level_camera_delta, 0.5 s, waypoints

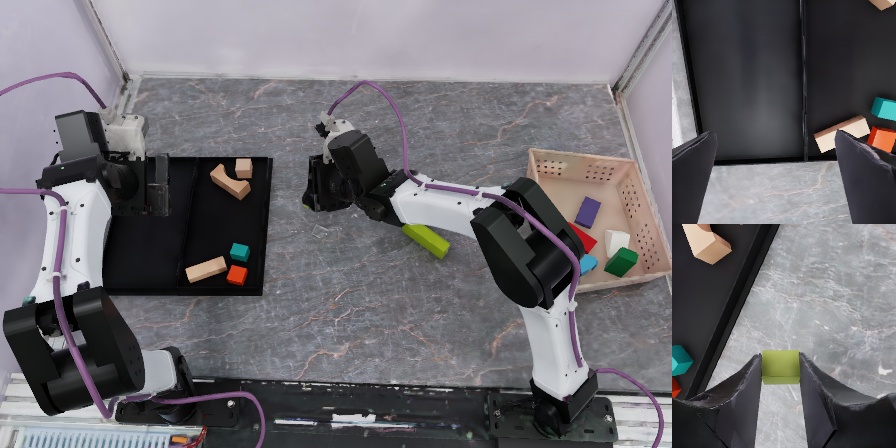R -57 877 565, -57 60 56, 82 37 44, 26. L -341 796 498, 3 83 56, 100 0 -4, 83. Camera 955, -1 87 50, 100 1 0

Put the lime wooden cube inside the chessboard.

R430487511546464506474 L500500500500500500501
